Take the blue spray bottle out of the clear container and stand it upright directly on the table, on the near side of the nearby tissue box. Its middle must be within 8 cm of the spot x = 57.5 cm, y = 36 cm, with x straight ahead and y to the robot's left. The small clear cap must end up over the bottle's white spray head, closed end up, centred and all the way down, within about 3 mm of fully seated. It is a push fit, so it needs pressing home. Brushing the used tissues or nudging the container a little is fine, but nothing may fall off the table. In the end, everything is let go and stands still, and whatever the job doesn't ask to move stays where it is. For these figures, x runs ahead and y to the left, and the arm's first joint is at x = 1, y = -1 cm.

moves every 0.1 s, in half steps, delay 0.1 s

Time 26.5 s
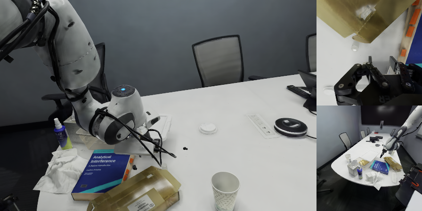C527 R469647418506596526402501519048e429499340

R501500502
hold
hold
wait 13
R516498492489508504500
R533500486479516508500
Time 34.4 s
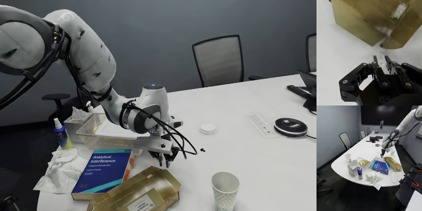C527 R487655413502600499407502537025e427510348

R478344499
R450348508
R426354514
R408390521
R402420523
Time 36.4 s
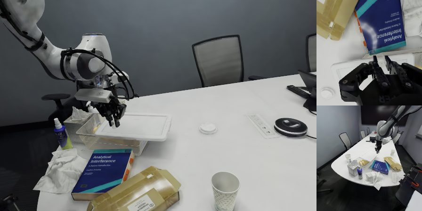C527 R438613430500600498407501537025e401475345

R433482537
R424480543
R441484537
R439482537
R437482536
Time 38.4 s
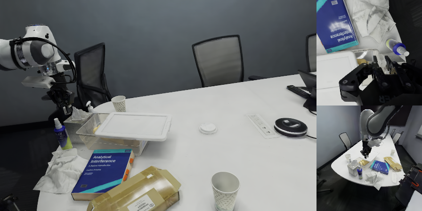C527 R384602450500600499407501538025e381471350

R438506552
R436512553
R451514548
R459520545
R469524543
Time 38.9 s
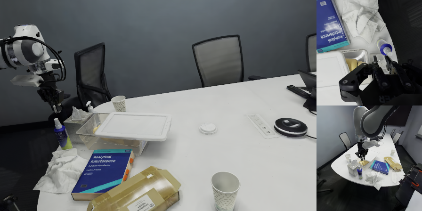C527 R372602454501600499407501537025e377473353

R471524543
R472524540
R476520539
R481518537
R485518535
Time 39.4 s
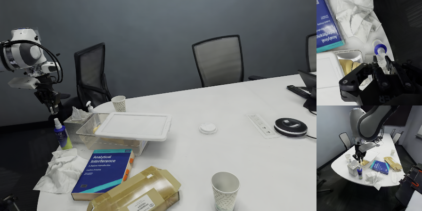C527 R366605456500600499407501538025e375475356

R486518533
R486518533
R486518531
R490514529
R495512527
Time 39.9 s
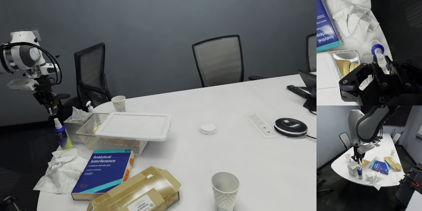C527 R364606458500600499407501538025e374477357

R499508526
R501508525
R499508522
R497506516
R497504510
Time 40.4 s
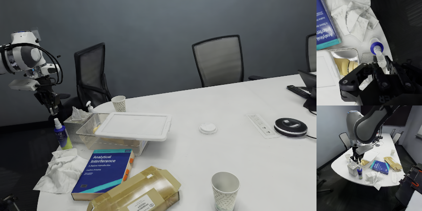C527 R364607460501600499407502537025e374479359

R497500503
hold
R501496497
R500498496
R500498496
R500498496
R500498496
R500498496
R500498496
R500498496
R500498496
R500498496
R500498496
R500498496
R501498497
R501496497
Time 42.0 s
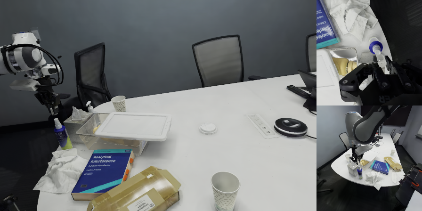C527 R363608461501600499407502537025e374480360

hold
hold
hold
hold
hold
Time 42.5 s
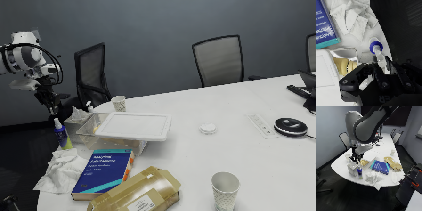C527 R363608461501600499407502537025e374480359

hold
R499510498
R500518496
R500522494
R499522498
R501522504
R502524510
R500528513
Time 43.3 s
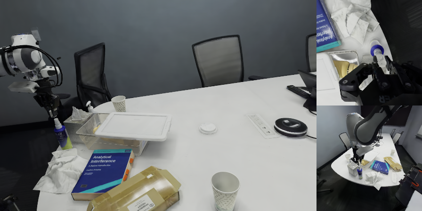C527 R363610458502600497407502537025e374480359

R501528515
R500524517
R500520517
R500516517
R500514517
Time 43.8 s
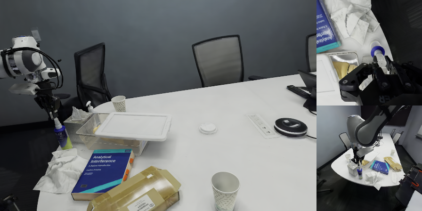C527 R363611458501600497407502537025e374480360

R500514517
R501514515
R500510511
R499504509
R498500507
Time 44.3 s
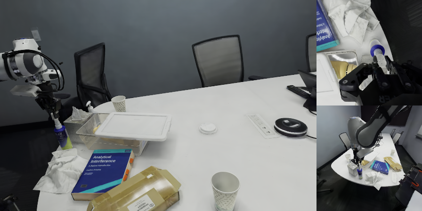C527 R363613459501600499407501537025e374481361

R500498506
R500498504
hold
hold
hold
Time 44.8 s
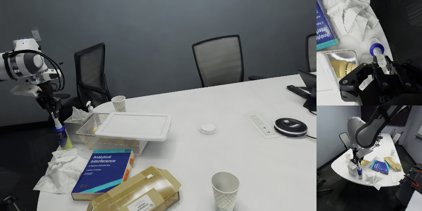C527 R363613460501600500407501537025e374482361

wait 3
R500502496
R500504496
R500508496
R500512496
R499516496
R499518498
R498516501
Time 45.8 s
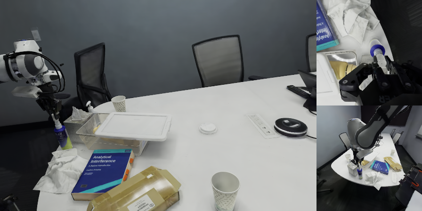C527 R363615459501600499407502537025e374483362

R499516503
R500518504
R500518504
R500520504
R500520504
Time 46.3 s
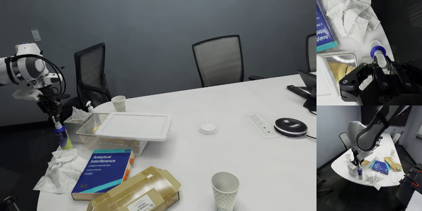C527 R363618459502600498407502537025e374484363

R500518506
R500518504
R500520504
R499520503
R498522501
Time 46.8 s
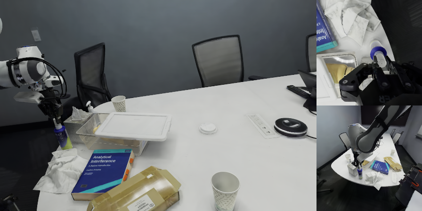C527 R363621459502600498407502537025e374486364

R499524498
R498528494
R499534492
R499540492
R500500500
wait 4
R499502498500500500527
R499502498500500500527
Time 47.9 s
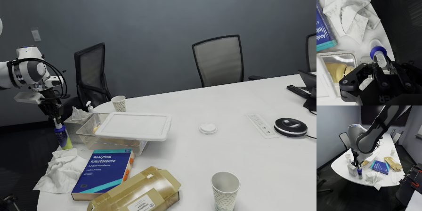C527 R363621460502600499407502537025e374486364

R499502498500500500526
R499500498500500500519
R500498500500500500510
hold
hold
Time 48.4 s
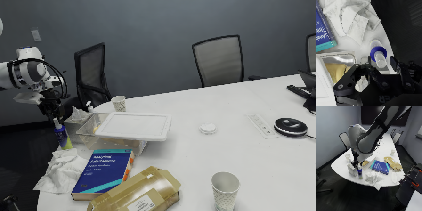C527 R363622460502600499407502537052e374486364

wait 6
R500482500
R500466500
R499438498
R500414494
R498394488
R496384482
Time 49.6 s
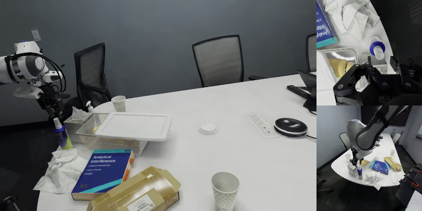C527 R364614462503600501407502537052e374483362

R494414479
R495450476495500504500
R495484474495498504500
R495502474493498505500
R495506476493498505500
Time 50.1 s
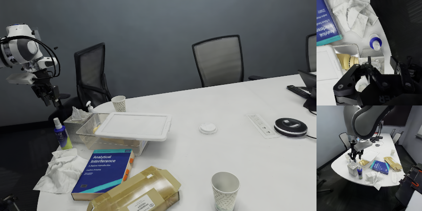C527 R364601463504600502408503538052e373477357

R495502481495498504500
R497498486
R497496491
R498494494
R499496496
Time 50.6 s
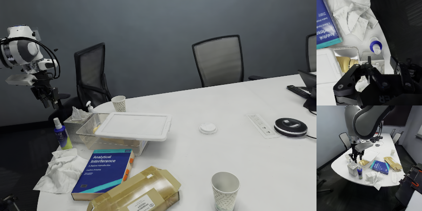C527 R363602460502600499407502537052e374476357

hold
hold
hold
hold
hold
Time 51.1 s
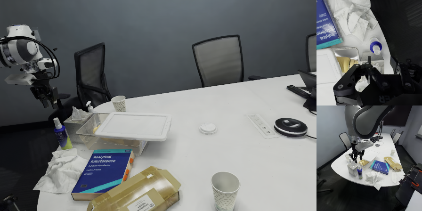C527 R363601460502600499407502537052e374476356

hold
hold
hold
hold
hold
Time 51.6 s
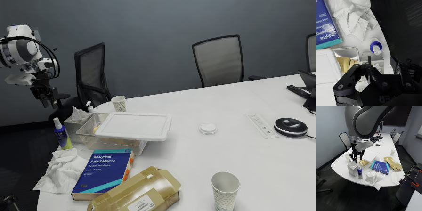C527 R363601460502600499407502537052e374476356

hold
hold
hold
hold
hold
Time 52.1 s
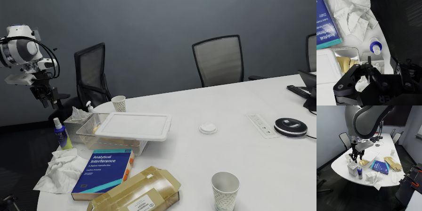C527 R363601460502600499407502537052e374476356

done
